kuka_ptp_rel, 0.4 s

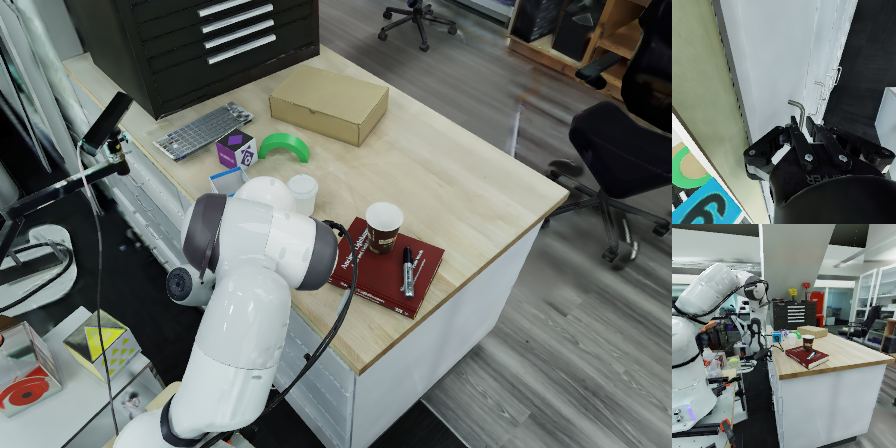R joints 12 42 32 -125 -122 144 63, 419 391 -119, 56 11 -82, -83 14 -54, 22. Camera -40 -262 1017, 52 41 -75, 62 -78 0

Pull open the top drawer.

PTP_REL {A1 0.08, A2 0.16, A3 0.01, A4 0.11, A5 -0.29, A6 -0.13, A7 0.23}
GRIP(12.1)
